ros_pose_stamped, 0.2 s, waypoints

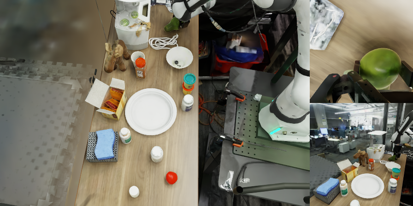R 521 -395 35, 13 -14 -98, -62 76 -20, 59. Camera 387 543 1000, 12 -43 -89, -97 -26 0
pose: {position: {x: 0.5206, y: -0.3953, z: 0.0349}, orientation: {x: -0.336, y: 0.937, z: -0.091, w: 0.039}}
gripper: {position: 0.0593}

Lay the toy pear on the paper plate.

pose: {position: {x: 0.5206, y: -0.3953, z: 0.0649}, orientation: {x: -0.336, y: 0.937, z: -0.088, w: 0.035}}
gripper: {position: 0.0186}
